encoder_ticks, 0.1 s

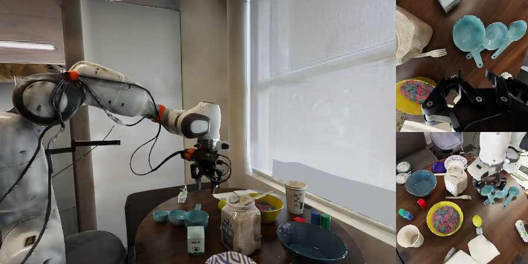R joints 12 -6 -3 -118 5 113 -25, 518 105 129, 1 11 -99, -54 84 9, 61. Camera 158 -562 416, 44 89 -7, 90 -44 -2
2185,1983,2015,705,2110,3333,1766,61

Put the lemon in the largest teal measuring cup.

2198,2099,2028,821,2061,3306,1719,61
